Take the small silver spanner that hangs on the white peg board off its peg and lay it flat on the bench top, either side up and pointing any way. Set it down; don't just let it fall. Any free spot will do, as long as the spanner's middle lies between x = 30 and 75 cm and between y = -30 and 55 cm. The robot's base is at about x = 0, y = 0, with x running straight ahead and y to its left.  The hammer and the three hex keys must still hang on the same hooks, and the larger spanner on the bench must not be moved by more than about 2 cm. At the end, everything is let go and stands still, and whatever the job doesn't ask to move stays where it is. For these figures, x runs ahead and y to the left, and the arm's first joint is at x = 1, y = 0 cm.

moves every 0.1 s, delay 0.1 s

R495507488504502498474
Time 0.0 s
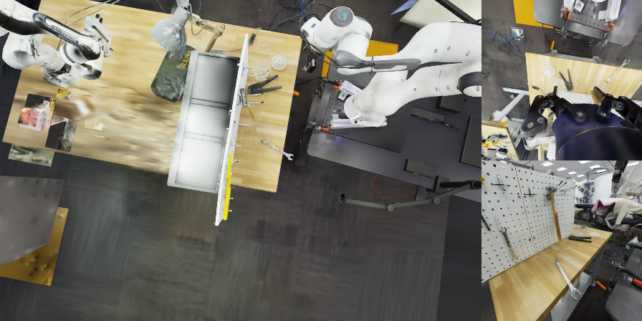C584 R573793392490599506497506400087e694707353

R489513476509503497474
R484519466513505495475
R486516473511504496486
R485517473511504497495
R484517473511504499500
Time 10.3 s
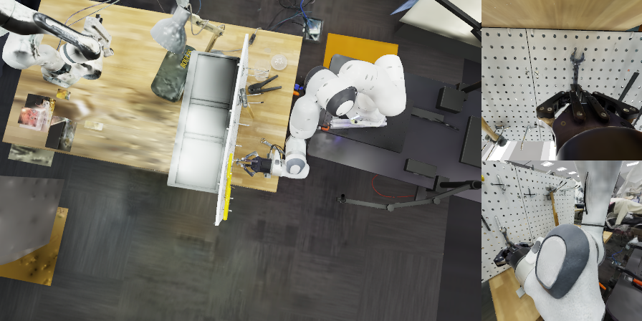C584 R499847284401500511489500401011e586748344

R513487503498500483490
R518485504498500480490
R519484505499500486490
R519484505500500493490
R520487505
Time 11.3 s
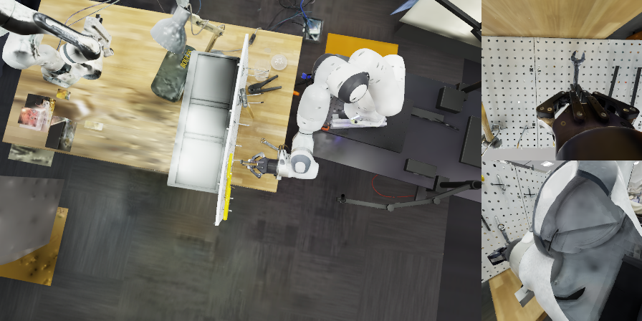C584 R509843282403523510490499401011e592736351

R542482505499499492490e527464510
R536486508498496486490
R527492512498495480490
R521495515498495477490
R517499515499496476490
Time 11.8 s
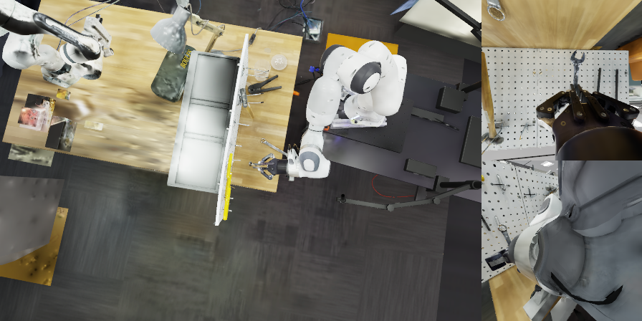C584 R522841279408540503495497400011e597727356

R516503513499497475490
R514508511499498475490
R511511510499500474490
R506515508499502474490
R502518506499503474490
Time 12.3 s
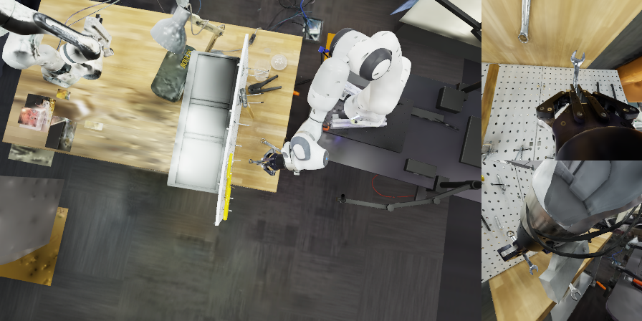C584 R527845283427568499499497400011e602722366

R500523504498505474490
R498529503497506473490
R497535503497508472490
R496540503496509472490e471535510
R496543501496510472490
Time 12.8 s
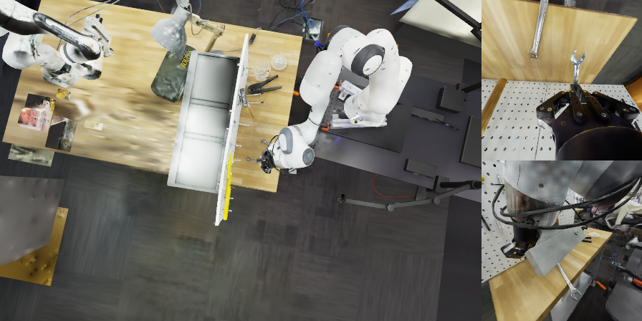C584 R527852286452588502493498400011e599726371

R497545500496511472490
R497546498496512473490
R499546498497513475490
R500538497499511480490
R502534496501508485490
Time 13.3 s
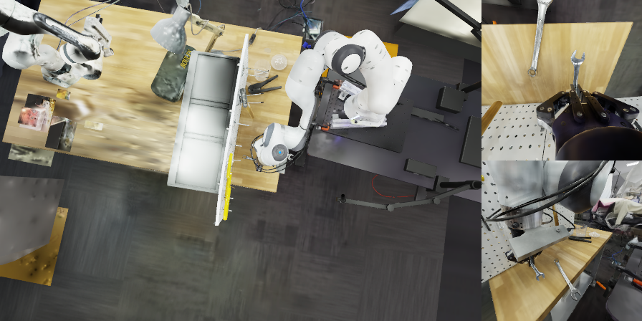C584 R525864288481598500480496402011e590739375

R503530497502506489490
R504526498503505492490
R504523499504504493490e492511483
R504520501504504494490
R503517501504504495490
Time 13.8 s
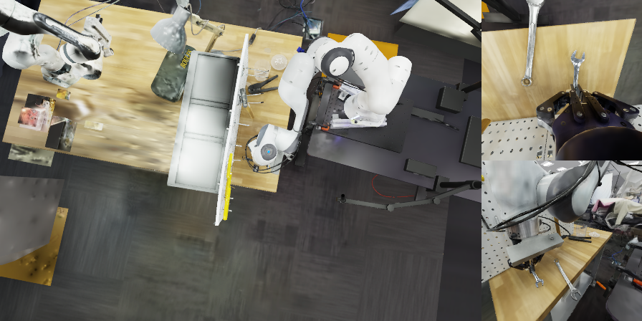C584 R525873287491600497475495403011e585749376

R502515500504503495490
R503515500504503495490
R503515500504503495490
R503513501504503496490
R504510501504503496490
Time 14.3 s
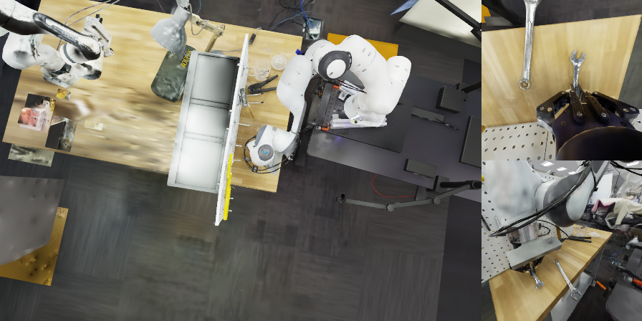C584 R525877287494600497473496404011e584751375

R504508501504502497490
R504506501504502497490
R504506502504502497490
R504506502504502497490
R503505502504502498490
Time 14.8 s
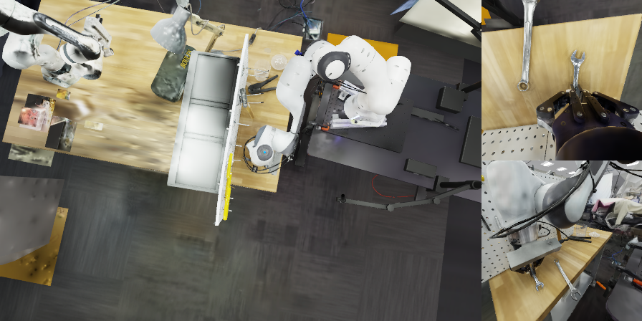C584 R525878287495600497472496404011e583752374

R502502501504501499490
hold
R500499502
R500498503
R500499504
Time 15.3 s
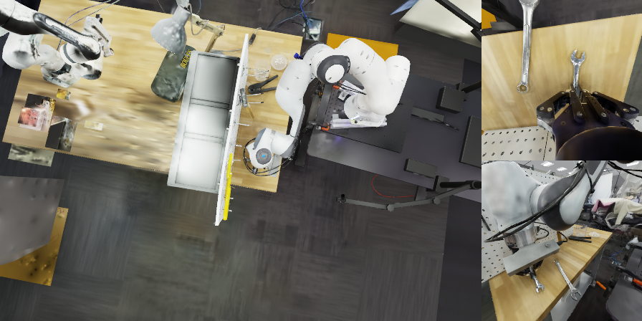C584 R526879286497600501472500404011e583752371

R500498503
R501498502
R501498502
R502498501
R502499501
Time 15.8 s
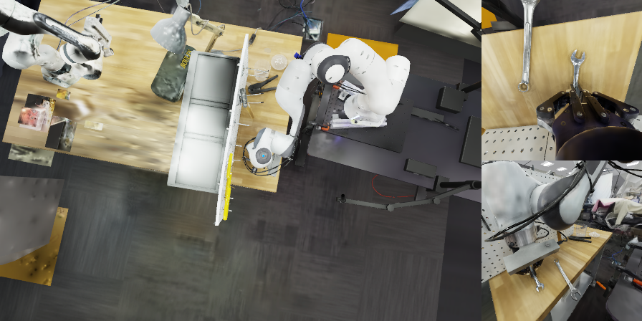C584 R525879287496600501472500404011e583752371

R503500501
R503500501
R503500501
R502500501
hold
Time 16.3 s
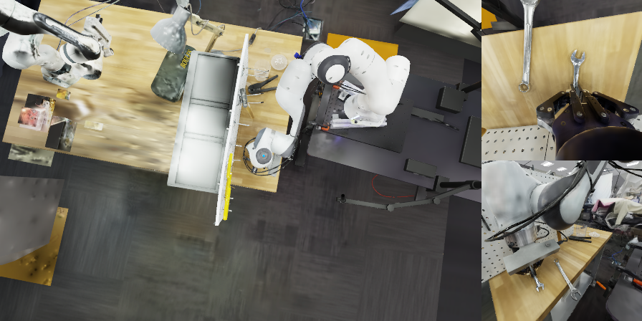C584 R526879287496600501471500404011e583752371

hold
R500502501
R500504500
R500506500
R500507499
R499508498
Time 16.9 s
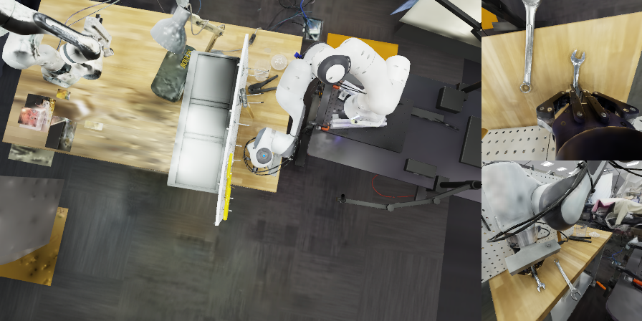C584 R526880288497600502471501404011e583751371

R498509496
R498511495
R498513495
R500500500500500500490
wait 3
R500500500500500500519
R500500500500500500519
R500498500500500500519
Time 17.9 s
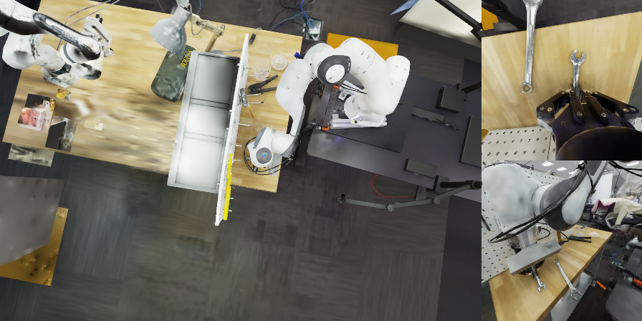C584 R526880288497600502471501404015e583751372

R500497500500500500510
R502484500
R504471499
R514452498
R522439498
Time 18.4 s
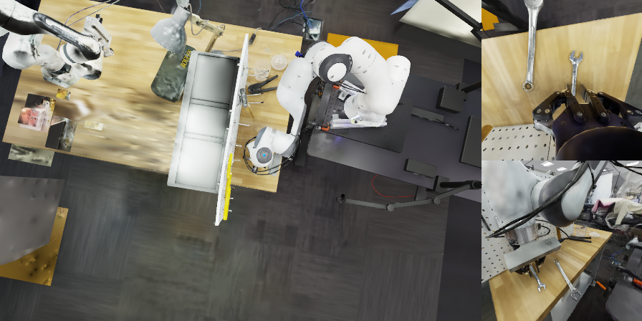C584 R527876288497600502470501405029e585749372

R522438500
R519442503e529453502
R512462504e521466499
R506479505
R502491503
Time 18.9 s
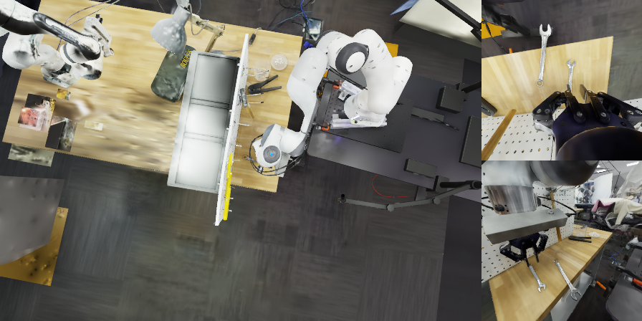C584 R533856287497600502469501405029e592736374

R500497501
R499499500499498499500
R498499499498498499500
R498499499
R498499498
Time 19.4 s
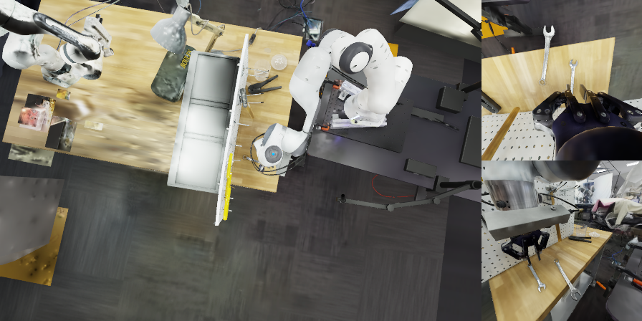C584 R533855288497600504469502405029e593733374

R498499496
R498499495
R499499495
R498500496
R498500497
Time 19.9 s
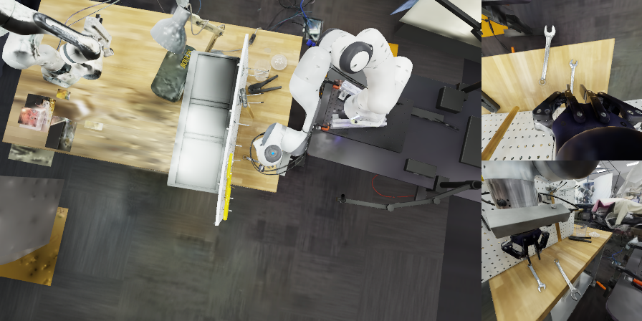C584 R533855288497600503471502404029e593733374

R498501498
R498501498
R499501499
R499501499
hold
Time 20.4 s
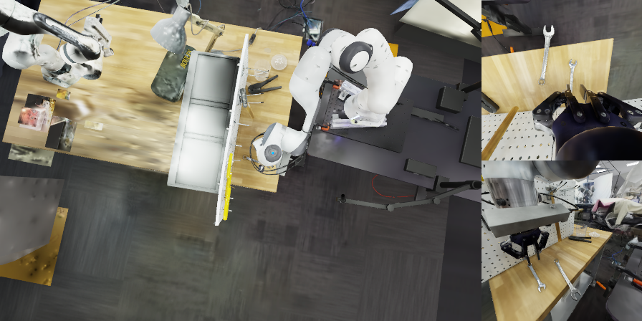C584 R533855288497600502471501404029e593733375

hold
hold
hold
hold
hold
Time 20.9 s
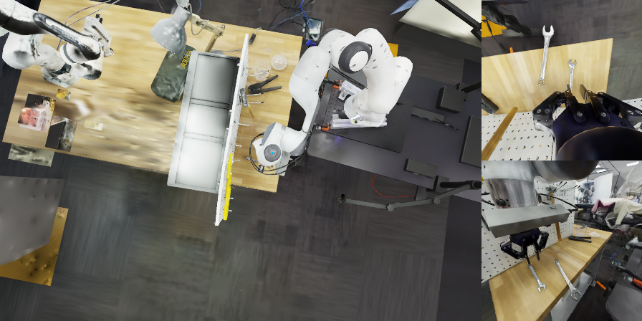C584 R533855288497600502470501405029e593734375

hold
hold
hold
hold
hold
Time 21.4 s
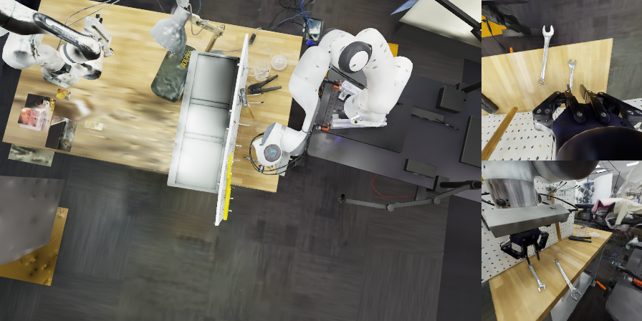C584 R533855288497600502470501404029e593734375

hold
hold
hold
hold
hold
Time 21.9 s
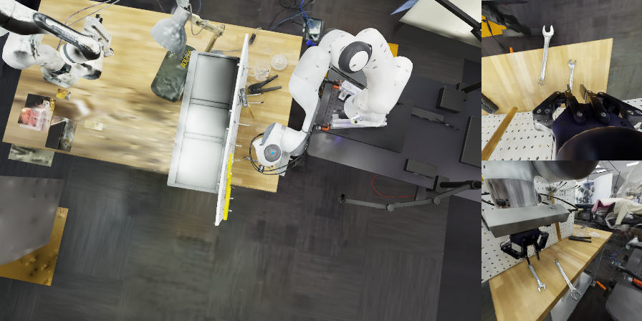C584 R533855288497600502470501404029e593734375

done
